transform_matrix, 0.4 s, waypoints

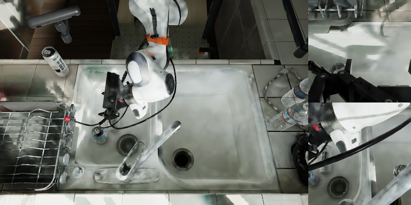R 402 -214 47, 0 -79 -62, -100 -1 2, 88. Camera 736 23 839, -41 -2 -91, -5 100 0
matrix: 0.022 -1.000 0.000 0.402 -0.616 -0.014 -0.788 -0.214 0.788 0.018 -0.616 0.047; gripper: 0.088

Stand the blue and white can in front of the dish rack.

matrix: 0.048 -0.998 0.036 0.477 -0.755 -0.060 -0.653 -0.204 0.654 0.004 -0.756 -0.010
